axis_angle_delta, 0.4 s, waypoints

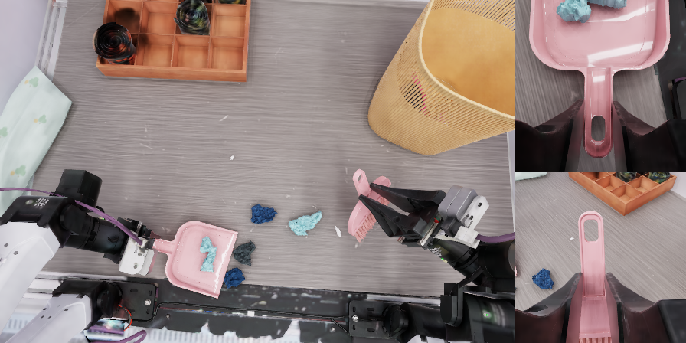R 236 -181 221, 56 82 -6, 82 -57 -2, 22. L 121 210 54, -16 -72 -67, -98 22 0, 25. Camera 161 -1 751, 18 1 -98, 7 -100 0

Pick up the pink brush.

right position: 0.5 -0.9 0.0; rotation: -0.59 -0.80 0.06 1.6; gripper: 0.0
left gripper: 0.0
